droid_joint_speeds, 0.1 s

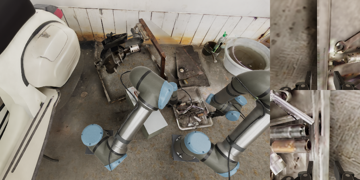R joints -123 -131 -127 -25 100 -47, 292 -574 25, -5 26 -96, 21 -94 -26, 37. L joints -129 -142 -103 -20 74 -51, 359 -274 25, -8 -28 -96, 21 -94 26, 40. Camera -161 48 1202, 49 2 -87, 7 -100 1

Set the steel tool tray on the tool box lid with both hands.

[0.00, 0.00, -0.01, 0.02, 0.00, 0.01, 0.70, 0.00, 0.00, 0.00, 0.00, 0.00, 0.00, 0.69]
